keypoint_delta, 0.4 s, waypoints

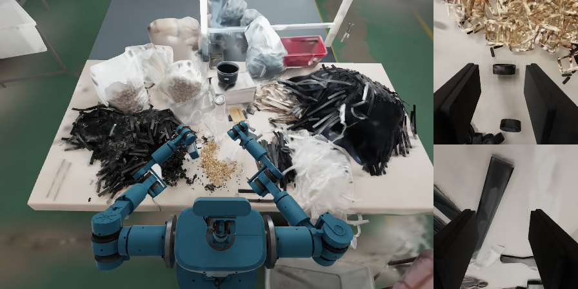R 200 1337 821, 16 95 26, -87 1 50, 36. L -114 1347 735, 20 98 6, 31 0 -95, 31. Camera 1396, 1 86 51, 100 -1 0

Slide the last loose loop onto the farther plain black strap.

R502509500496502498504502494 L500501499499499505502499497
